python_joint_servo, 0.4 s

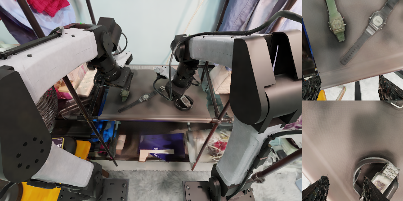R joints 16 103 76 -54 -7 -39, 339 -70 87, 11 15 -98, 83 -56 1, 38. L joints -10 83 68 -55 1 6, 319 135 161, 34 -7 -94, -28 -96 -3, 64. Camera -88 7 573, 63 2 -77, 3 -100 -1
right.servo_j([0.288, 1.792, 1.320, -0.945, -0.115, -0.688])
right.gripper.move(0.038)
left.servo_j([-0.167, 1.442, 1.195, -0.962, 0.011, 0.109])
left.gripper.move(0.064)

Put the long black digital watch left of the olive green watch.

right.servo_j([0.170, 1.578, 1.132, -0.809, -0.010, -0.249])
right.gripper.move(0.035)
left.servo_j([-0.258, 1.894, 1.464, -0.908, 0.147, 0.614])
left.gripper.move(0.066)
